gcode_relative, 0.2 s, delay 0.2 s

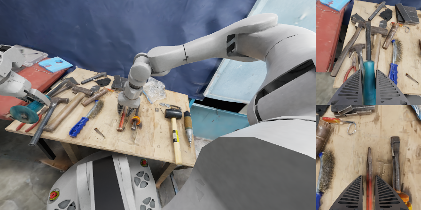R 341 -138 23, 19 10 -98, -39 -90 -17, 33. L 378 188 132, 31 -22 -92, -41 -91 8, 39. Base. Head -27 47. Camera -114 -3 577, 59 -44 -68, -40 -89 23

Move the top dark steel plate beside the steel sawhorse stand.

T1 G91 G1 X9.3 Y2.5 Z35.7 A0.0 B-1.2 C0.2 S34.4
T2 G91 G1 X0.0 Y0.0 Z0.0 A0.0 B0.0 C0.0 S0.0
